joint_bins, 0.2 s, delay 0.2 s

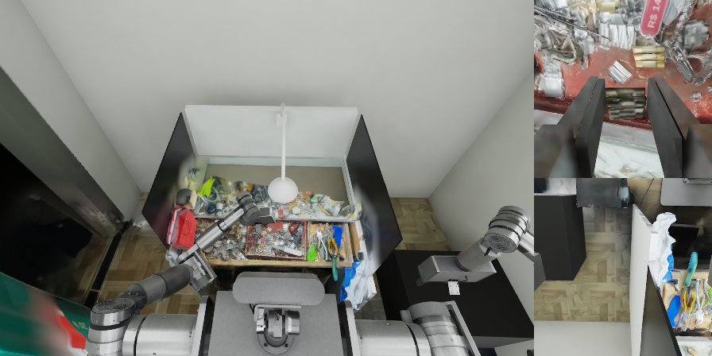R joints 83 27 -48 -120 130 101 -135, 183 -492 311, 2 0 -100, -1 100 0, 80. L joints -126 -103 140 -85 -22 100 120, 522 52 27, 13 -24 -96, 0 97 -24, 20. Camera -96 13 1143, 63 2 -77, 3 -100 0

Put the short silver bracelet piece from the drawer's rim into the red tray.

128 128 128 128 128 128 128 253 128 128 128 127 128 129 128 23
